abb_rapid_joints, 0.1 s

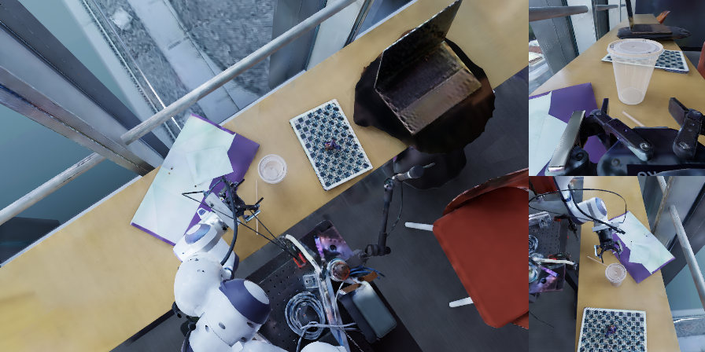R joints 23 65 -14 -100 -76 117 -18, 573 -127 63, 19 -93 -30, -98 -20 -1, 87. Camera 425 -52 1430, 12 -10 -99, -54 -84 1
MoveAbsJ [23.0,65.0,-13.6,-100.1,-76.2,116.5,-17.8], vmax, fine, tool0;
g_MoveTo 86.9;

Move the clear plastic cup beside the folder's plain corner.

MoveAbsJ [20.5,65.6,-15.3,-99.6,-77.5,121.1,-18.6], vmax, fine, tool0;
g_MoveTo 87.2;
